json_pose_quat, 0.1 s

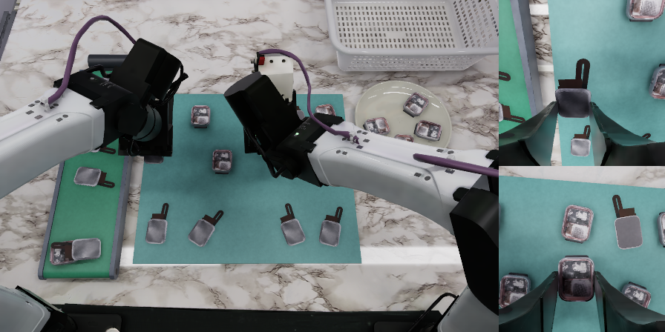R 356 -26 66, 73 8 -68, 12 -99 1, 38. L 313 174 73, 41 6 -91, 3 -100 -5, 34. Camera 7 3 704, 40 0 -92, 2 -100 1
{"right": {"position": [0.356, -0.026, 0.066], "rotation": [0.019, -0.915, -0.058, -0.398], "gripper": 0.038}, "left": {"position": [0.313, 0.174, 0.073], "rotation": [0.027, -0.977, -0.009, -0.211], "gripper": 0.034}}

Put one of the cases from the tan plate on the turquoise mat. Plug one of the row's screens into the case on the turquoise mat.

{"right": {"position": [0.355, -0.022, 0.053], "rotation": [-0.008, -0.910, -0.011, -0.415], "gripper": 0.028}, "left": {"position": [0.325, 0.164, 0.091], "rotation": [0.004, -0.972, -0.007, -0.235], "gripper": 0.023}}
